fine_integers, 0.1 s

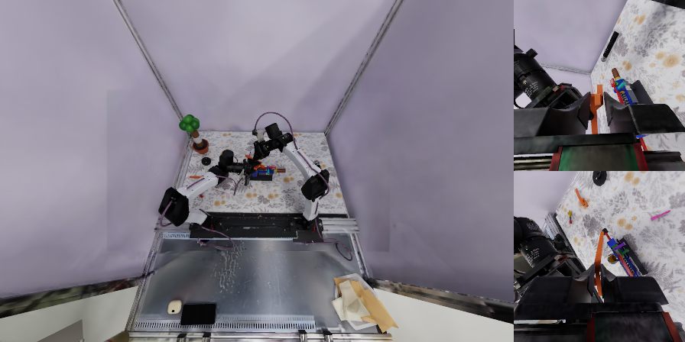R 329 11 249, 12 75 -65, 71 -52 -47, 13. L 275 -8 243, 1 -98 -18, -44 16 -88, 27. Camera -175 -4 972, 50 0 -87, 1 -100 0
32861,1095,24855,-21752,-8503,-5491,1315,27452,-848,24332,5082,-21581,17989,2674

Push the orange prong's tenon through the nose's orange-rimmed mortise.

32773,1086,25009,-21687,-8569,-5519,0,26808,1104,23773,5152,-21550,17437,2704
